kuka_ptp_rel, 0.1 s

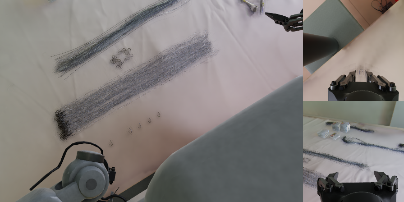R joints 84 -74 -85 117 3 -30 -79, 299 -454 226, 76 29 -58, 37 -93 1, 89. L joints 19 -37 71 -125 75 -43 64, 176 141 12, 0 -1 -100, 65 76 0, 25. Camera 116 17 1091, 15 -9 -98, -52 -85 0

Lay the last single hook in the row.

L: PTP_REL {A1 -0.94, A2 -0.13, A3 1.01, A4 0.08, A5 -0.15, A6 0.52, A7 -0.32}
L: GRIP(4.0)
